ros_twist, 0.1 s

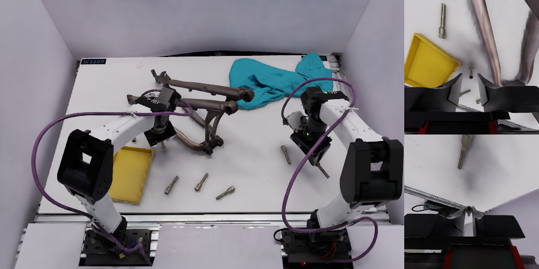R 231 -321 96, -8 -5 -100, 58 -81 0, 18. L 324 184 75, 35 22 -91, 50 -87 -2, 42. Camera -176 24 953, 51 1 -86, 0 -100 -2

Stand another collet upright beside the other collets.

right_twist: {linear: {x: 0.000, y: 0.000, z: 0.000}, angular: {x: 0.00, y: 0.00, z: 0.00}}
right_gripper: {position: 0.000}
left_twist: {linear: {x: 0.000, y: 0.000, z: 0.000}, angular: {x: 0.00, y: 0.00, z: 0.00}}
left_gripper: {position: 0.042}
